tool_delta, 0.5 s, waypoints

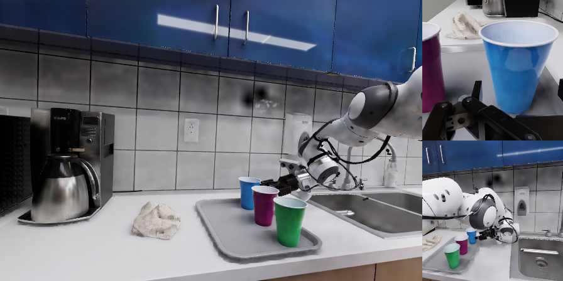R 214 239 848, -94 23 -24, -24 1 97, 87. Camera 311, 0 4 100, 100 -5 0

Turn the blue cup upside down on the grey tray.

R486500558499499499485
